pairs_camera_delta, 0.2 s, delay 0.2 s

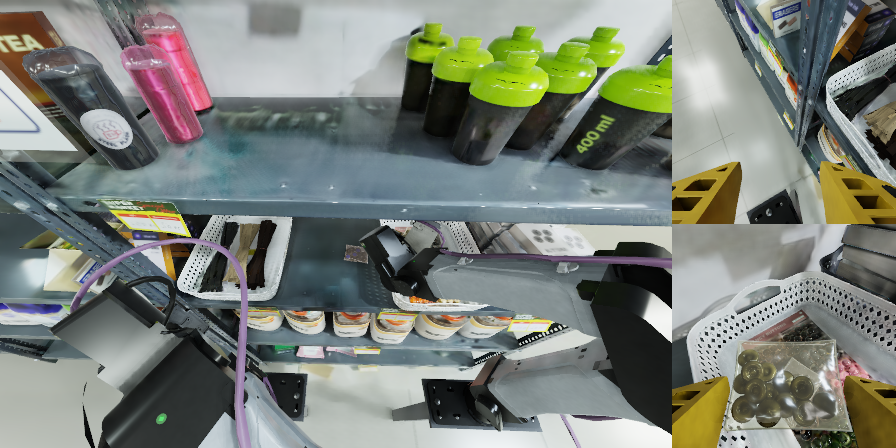R 205 51 593, 49 -31 82, 82 47 -32, 75. L -290 176 362, -68 17 71, 50 -61 62, 48. Camera 603, -1 -66 -75

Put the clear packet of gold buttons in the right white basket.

R: position x=+83 y=+40 z=+52 rotation rx=-8.9 ry=-0.9 rz=+2.7 grip=-2 | L: position x=+0 y=+0 z=+0 rotation rx=-0.1 ry=+0.1 rz=+0.0 grip=+1
